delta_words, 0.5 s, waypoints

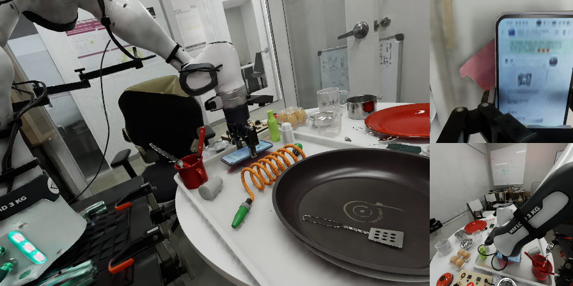R 23 296 638, 0 100 0, 42 1 -91, 79. Camera 333, -10 34 93, 96 28 0

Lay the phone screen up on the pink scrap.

R right 6 down 11 away 4 tipaway 0 close 41
